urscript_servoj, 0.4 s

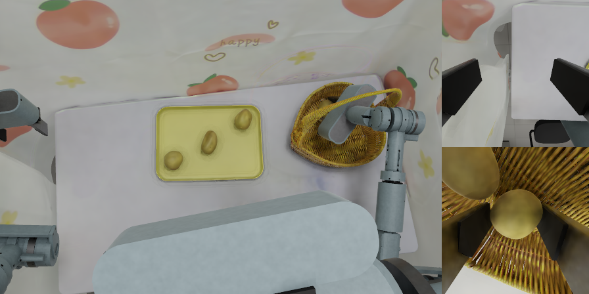R joints 115 -95 -75 -101 2 80 118, 423 -352 35, 38 1 -92, -66 70 -26, 55. L joints -134 -86 104 -111 -11 132 -17, 458 412 212, -2 1 -100, -4 -100 -1, 88. Camera 146 7 1058, 22 -4 -98, -19 -98 0
servoj([2.0137, -1.6566, -1.3059, -1.7542, 0.0290, 1.3988, 2.0626]) # right
rq_move(95) # right
servoj([-2.3391, -1.5024, 1.8175, -1.9368, -0.1911, 2.2977, -0.2938]) # left
rq_move(1) # left

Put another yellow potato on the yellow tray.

servoj([1.9365, -1.6873, -1.3336, -1.9275, 0.0019, 1.4979, 2.0792]) # right
rq_move(113) # right
servoj([-2.3316, -1.5017, 1.8186, -1.9423, -0.1894, 2.2956, -0.2933]) # left
